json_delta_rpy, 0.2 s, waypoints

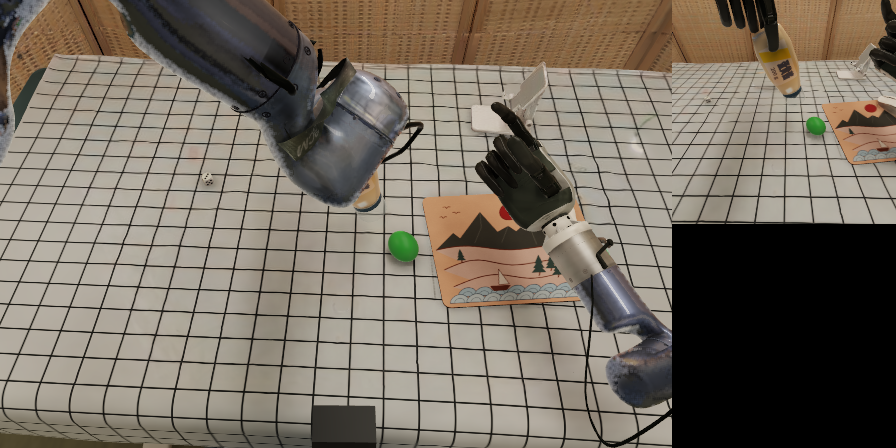R 446 -172 269, 16 40 90, 97 9 -21, 67, tips -18 88 127, -32 143 142, -36 80 97, -44 81 71, -62 81 66. L 447 24 208, 0 -38 -92, 95 28 -12, 36, tips 0 95 121, 19 125 146, 22 76 85, 36 79 71, 53 80 66. Camera 8 -1 699, 56 4 -83, 5 -100 -1

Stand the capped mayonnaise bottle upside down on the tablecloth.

{"right": {"position": {"x": 0.3, "y": -0.4, "z": -0.4}, "rotation": {"roll": -0.4, "pitch": 0.1, "yaw": -0.2}, "grip": 0.71, "thumb": {"thumb_x": 0.3, "thumb_y": 1.0, "thumb_z": -0.9}, "index": {"index_x": 0.0, "index_y": -0.2, "index_z": 0.0}}, "left": {"position": {"x": 0.4, "y": -6.5, "z": -28.2}, "rotation": {"roll": 18.2, "pitch": 0.0, "yaw": -0.5}, "grip": 0.00, "thumb": {"thumb_x": 0.1, "thumb_y": -0.5, "thumb_z": 0.7}}}
